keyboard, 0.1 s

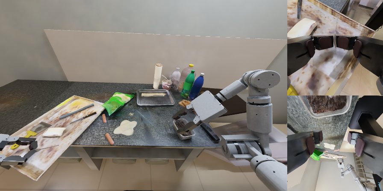R 250 551 417, -58 82 1, 0 1 -100, 99. L -630 669 280, 68 68 26, 36 -1 -93, 4. Base. Camera 691, 2 60 80, 100 -4 0

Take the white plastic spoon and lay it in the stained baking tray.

L> a1 r1 w1 x1
